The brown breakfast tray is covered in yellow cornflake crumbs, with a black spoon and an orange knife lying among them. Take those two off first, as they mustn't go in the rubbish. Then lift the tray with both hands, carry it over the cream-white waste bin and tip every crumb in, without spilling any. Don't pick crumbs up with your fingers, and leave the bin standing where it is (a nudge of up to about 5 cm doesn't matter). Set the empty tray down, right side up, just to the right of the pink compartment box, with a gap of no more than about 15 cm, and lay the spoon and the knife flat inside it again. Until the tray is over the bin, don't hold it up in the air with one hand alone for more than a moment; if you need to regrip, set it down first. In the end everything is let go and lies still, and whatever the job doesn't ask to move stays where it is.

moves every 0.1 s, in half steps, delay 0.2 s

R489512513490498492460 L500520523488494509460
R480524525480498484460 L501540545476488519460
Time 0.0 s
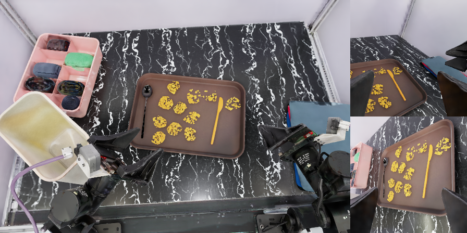C567 R565662312472528592571571500086 L484641298560472575567467434086

R470534536473498475460 L500558566465482528460
R470522542477498470487 L497554573464478530480
R475510546482500468492 L491548573466478530484
R478508549484502467500 L488548570466478530494
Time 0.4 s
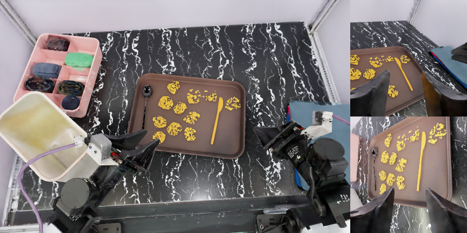C567 R560670314471544585575565492040 L485650305558489580574465442039

R476510549484502467500 L485546571466478530500
R472514547482502466500 L484544573468478531500
R473518546482502468500 L483550572465480532500
R474518544482502468500 L479554571467480533500
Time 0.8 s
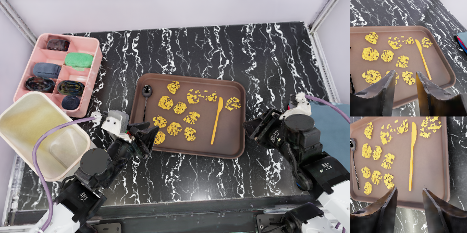C567 R554675321476560576584552485036 L484660315550516585584467457028

R484508533490504475500 L480534550477486524500
R485510529488502474500 L478536549479486524500
R484512528486502474500 L475536553477486524500
R484508528489502477500 L479526552482488521500
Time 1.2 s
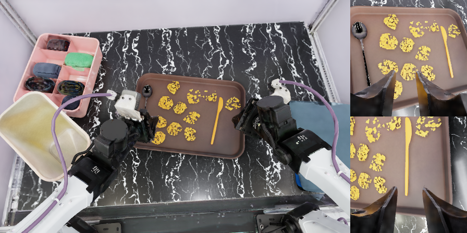C567 R549681326484571568590538481036 L482671324538539584592474470028

R479516529487500476500 L475534557479488522500
R482520526486500474500 L472540554477488524500
R482514527487502476500 L477530553480488520500
R479516529485500476500 L473536558479488522500
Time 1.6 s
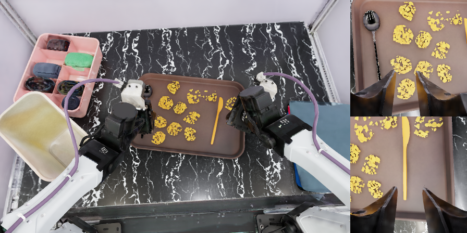C567 R545685330491578561594527479036 L479678331528553580596480479028

R483516524485500476500 L471538551477488522500
R484514522485500476500 L470536553479488522500
R491508514490502480500 L476522538486492516500
R495506507492502482500 L477518528488494515500
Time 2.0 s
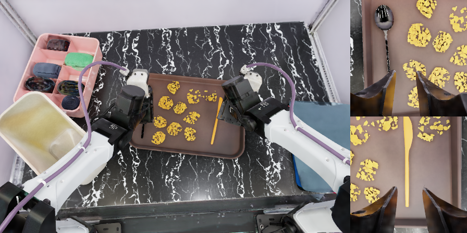C567 R541690335498584554596516478036 L477686340518566573598488487028

R501502504493502483500 L480510525492496512500
R497500509493502483500 L482506532493494513500
R497502509495502485500 L483508530494494511500
R498502506495502485500 L483506524494496511500
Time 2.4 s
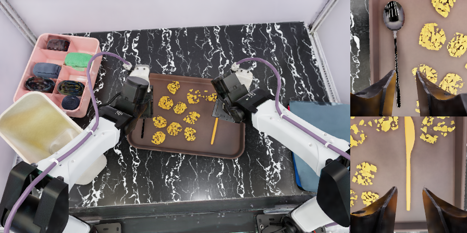C567 R539693337503587549597509478036 L474691343511573568599493491028

R499498504497502486500 L486502522495496509500
R498496506498502489500 L486500522497496508500
R498494506498502489500 L487498525497496508500
R498496506498502489500 L486500522497496508500
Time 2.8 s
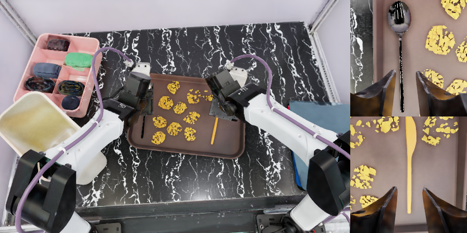C567 R537695338507589545597504478036 L473695346507576564600497493028

R501494504500502489500 L486496521497496508500
R502492501501502492500 L488492515500498506500
R504490499503502492500 L492490512
R504488499503502492500 L492488512
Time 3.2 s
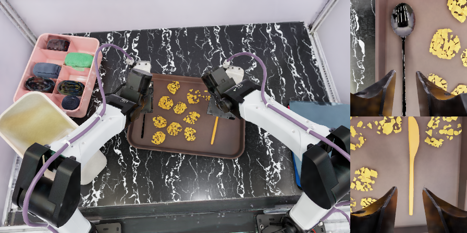C567 R536696339508590544598502478036 L472697347504578562600499494028

R504488501503502492500 L493486513
R504488501503502492500 L493486513
R504490501502502494500 L495488513
R504494501 L495492509
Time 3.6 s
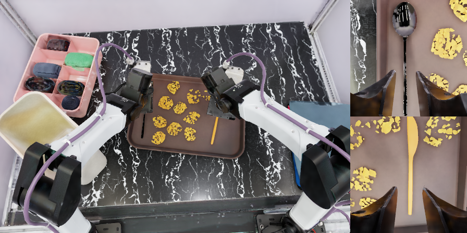C567 R537695339509590544598500478036 L472696347504579562600500494028

R504498499 L497498503
hold
hold
hold
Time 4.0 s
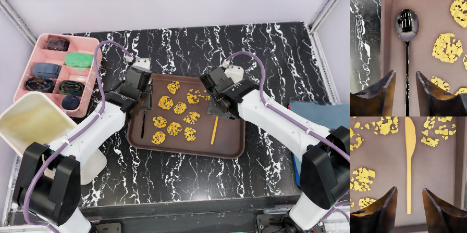C567 R537694339512589544597498477036 L471695349503578563600501495028

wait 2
R497526503 L503524503
R495548502 L502542505
R495552502 L502546505
R499560497 L501550503
R499554497 L500546500
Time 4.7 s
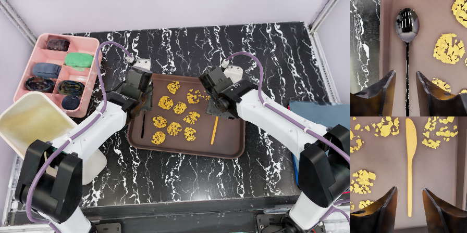C567 R537696340512589544597498477036 L471698349502578562600501495028

R498544499 L502538501
R499540497 L502536501
R499536496 L500530500
R499530496 L500522500
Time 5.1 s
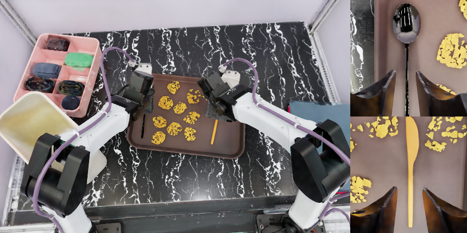C567 R537703340512589544597498477036 L471704349502579562600501495028

R502528494 L501520498
R502526494 L501520498
R503528492 L499524496
R505528491 L498526495
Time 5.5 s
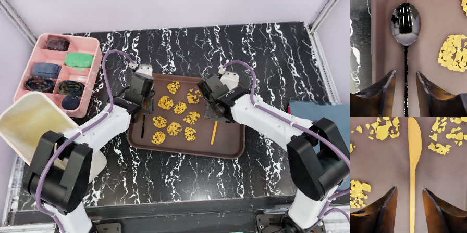C567 R536705340512589544597498477036 L471706350502578562600501495028

R505530491 L498526493
R505532491 L498526495
R503526491 L498520495
R503522491 L498516495
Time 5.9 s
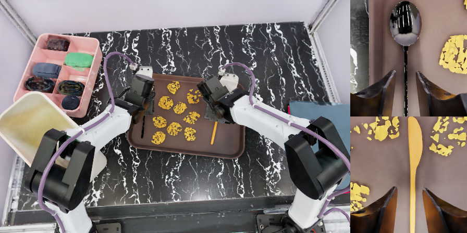C567 R536707340512589545597499477036 L471708350502578562600501495028

R505516491 L498512495
R505514491 L498510495
R505514491 L498512493
R505512491 L498512493
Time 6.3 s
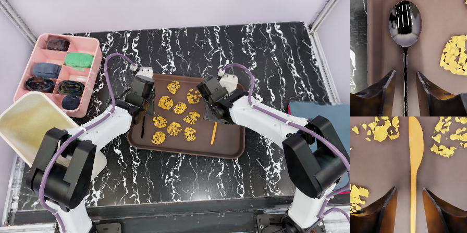C567 R536709340512589545597499477036 L471709350503578563600501495028

R501506496 L498510493
R501504498 L499504497
R499504497 L499504496
R501504498 L498506495
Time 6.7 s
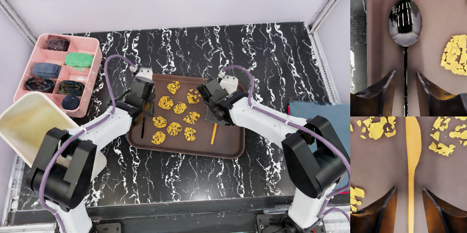C567 R537710339512589544597498477036 L471710350503578563600501495028

R501504498 L498504493
R501504498 L498510493
R501504498 L498516493
R501504498 L498516493
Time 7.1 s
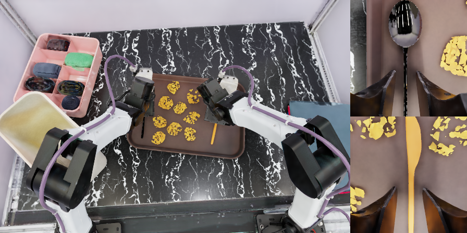C567 R537710339512589544597498477036 L471710350503577564600500495028

R501504498 L496516492
R501504498 L497516490
R501504498 L497516490
R499504497 L497516490
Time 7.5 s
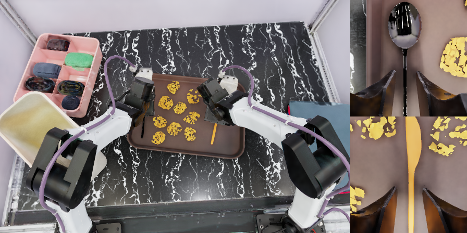C567 R537710339512589544597498477036 L472710351503576565600500495028

R501504498 L497516490
R501504498 L497516490
R501504498 L497516490
R501504498500500500465 L497516490496502501472
R501504498500500500465 L497516490496502501472
R501504496500500500477 L495516490495500502482
R504504495498500499495 L494516487492500504500
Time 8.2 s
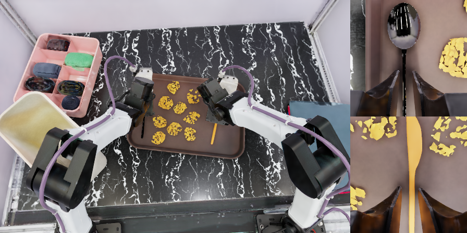C567 R536710340512589545597499477015 L472710351504576565600499495011

R504504495498500499495 L494516487492500504500
R502504494498500499495 L494516487492500504500
R502504494 L493516489492500504497
R502504494 L494516487492500504497
R504504495 L494516487492500504497
R504504495 L494516487492500504497
R502504494 L493516489492500504497
R502504494 L493516489492500504497
R504504495 L494516487492500504497
R504504495 L494516487492500504497
R504490495 L494500487492500504497
R504476495 L493486489492500504497
R504450495 L495458485492502504497
R505424498 L495430483492502504497
R516408514499490502495 L501416462495514502497
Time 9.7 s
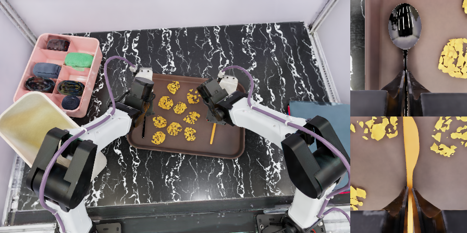C567 R536710340512589545597499477006 L472710351504576565600499494004

R526396535502482505495 L506402447497524501497
R544410556502468505495 L519404435505538498497
R559428568501460504495 L529414425509546493497
R546448557501460504495 L532432441511542493497
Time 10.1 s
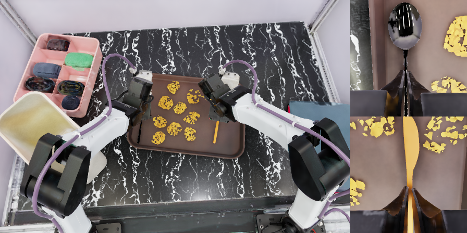C567 R538705339513590543598496480006 L470708345503581558600503491004

R542458555501454504495 L539444438512544491497
R538462560502450507495 L546446438512548490497
R526462558506452508495 L542446447514544490497
R535466568506452508495 L544436448517546487497
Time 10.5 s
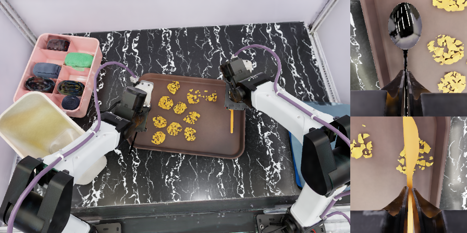C567 R550700348507591541600495493006 L469704331512583554596503473004

R541476570504448508495 L545436446517548487497
R531478562504454508495 L541444451515542486497
R535478562504450508495 L541444445515546486497
R544476560506448508495 L539446438514550486497
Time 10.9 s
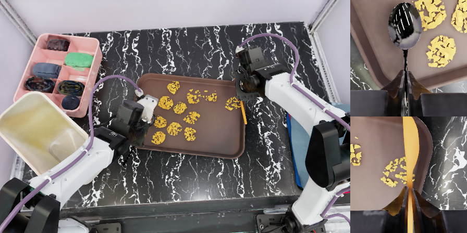C567 R557699355498591541599497511006 L471703320523584550589502455004

R534474553506454508495 L537450445513544488497
R540476555506450508495 L537452437512548485497
R547478553504446508495 L537456433512550485497
R534478546504452508495 L534462442511544487497
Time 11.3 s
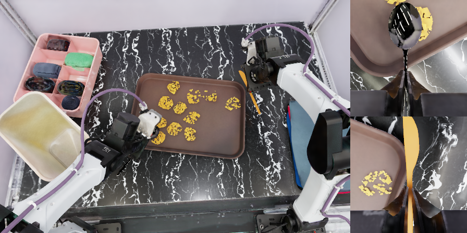C567 R566698363490591540596498528006 L473701310533583545580501440004

R537486545506450508495 L533468433509546486497
R545492542504450508495 L535472432511548487497
R535490538504454508495 L531478437509544486497
R538496543506452508495 L530484428509546486497
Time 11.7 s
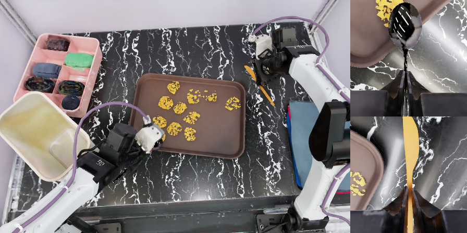C567 R574699370483591538590499545006 L474700300542582539568500426004

R543502539506450508495 L530488428509548486497
R540500538506454508495 L528490434509544486497
R520510526506464508495 L529496455507534486497
R503516510503476510495 L529502483507522486497
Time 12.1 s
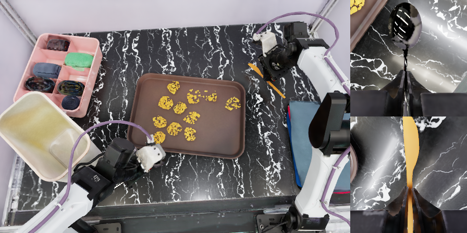C567 R582701376476591534580499560006 L474703288549582530553499415004

R490518503503482510495 L530508500507514486497
R482522504505486510495 L533508510510512484497
R484526503505488510495 L535500515512510485497
R483526505505490510495 L536492517514508484497
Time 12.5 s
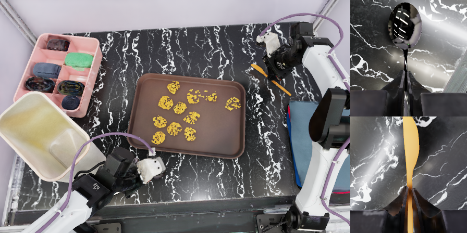C567 R586705378474591532575498566006 L473709282551583524546498411004

R486516510505492510495 L534488517512508485497
R485508514507492511495 L530490511509508486497
R485502512507492511495 L526490509507506487497
R486500510505492510495 L524490504506506489497
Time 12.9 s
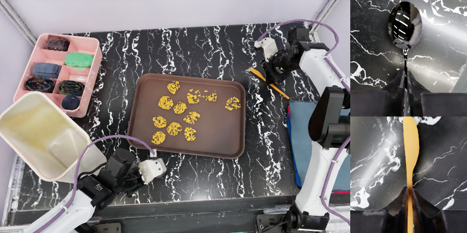C567 R586710377473591531574499567006 L474711283553581525545499411004

R487498508505492510521 L520490503505506491523
R487498506503492510521 L519490500503506491523
R487498506503494510518 L517490500503506492520
R486498503503494510500 L517492495501506492500
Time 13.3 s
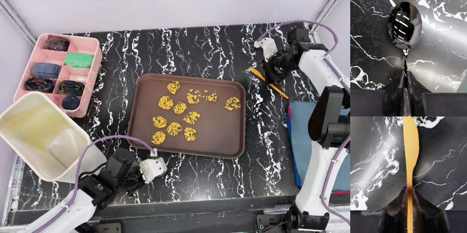C567 R586711378473591532574498567016 L476711285554580527544500410014

R488496504504494508500 L517492495501506492500
R492494506502496505500 L515492495500506494500
R497496503 L515492495500506494500
R495468496502498501500 L513464500500504494500
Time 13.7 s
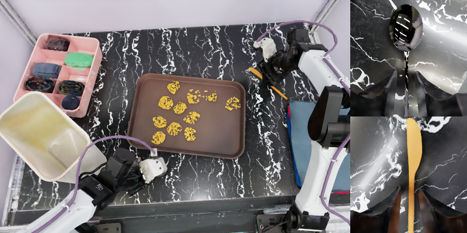C567 R585711378469590532572500569026 L476711285555579527544500410025

R493438489503496499500 L511438506499500496500
R478428467508492494500 L509426533501490496511
R463418449514486490500 L512420562503480497511
R458414447519486488500 L510434567503478497509
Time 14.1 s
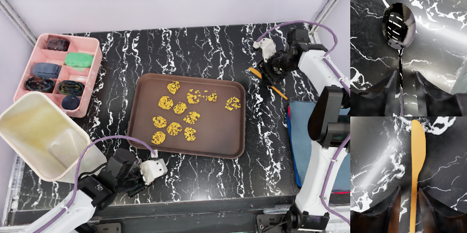C567 R584711377468590531571502570026 L476709284556579524543498410027

R452418451526484486500 L499452574498470499500
R459434455531484484500 L492462582497464501500
R466454445528486482500 L493460591500460500500
R467460444528486482500 L494456600503460499500
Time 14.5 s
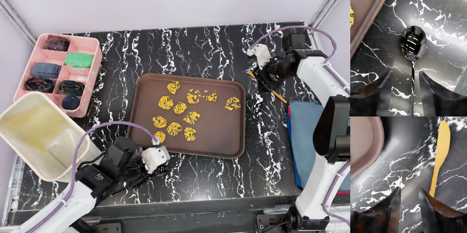C567 R576704366467589531565498576026 L479702291555579527548497412036

R464458451532486482500 L493454604504458499500
R466458454534486482500 L491454603504458499500
R464458451536486483500 L488458604505458498500
R464458451535486485500 L484460605505458498500
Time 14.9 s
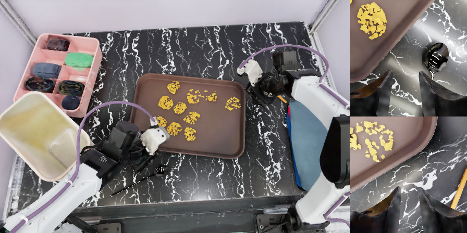C567 R569703353468589533557490582026 L478700302550580533560495420036

R466458452535488485500 L480462603503458497500
R466458452535488485500 L479462607505458498500
R467458450535490485500 L476462608506458496500
R469460451535490485500 L473466605506458496500
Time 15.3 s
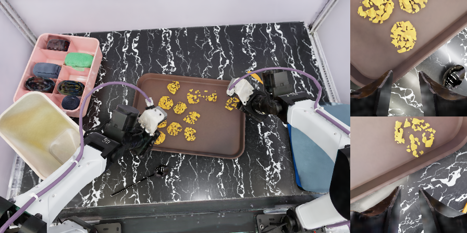C567 R563701342469587538548480585026 L477698312545581538571494430036

R468460448534490487500 L468470606506458496500
R468462448534492487500 L466472607506458494500
R470464447534494489500 L466470607508458494500
R471470445534494489500 L465472611509458493500
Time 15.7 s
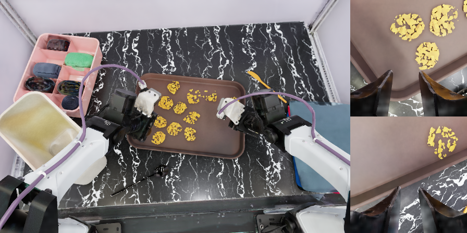C567 R555699329468583545536466587026 L475698326539581544582492443036

R473476444533496491500 L464470612511458493500
R475480446531498492500 L464470612512458491500
R476486443531498492500 L461470616513458492500
R479488446532498494500 L459470615513458492500
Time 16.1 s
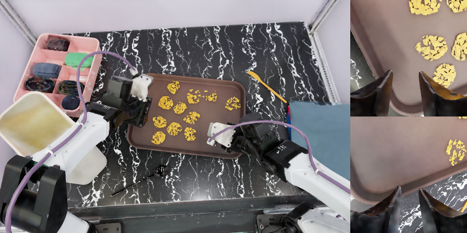C567 R548697317466579550522455586026 L471699337533582547589489457036

R482490449531500496500 L460468611515460493500
R493486472526506499500 L468466590515466495500
R497484484525510502500 L472466579515470495500
R500486489524512504500 L474464573515472495500
